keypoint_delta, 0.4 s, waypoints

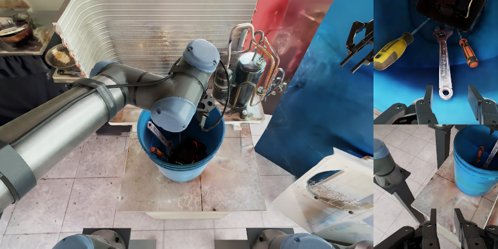R 425 339 385, -54 74 -40, -56 4 83, 24. L -57 556 357, -30 95 10, -25 3 -97, 45. Camera 875, 1 86 51, 100 -2 0

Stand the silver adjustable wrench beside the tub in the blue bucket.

R500500500498501504503501497 L489390503568510472568513482
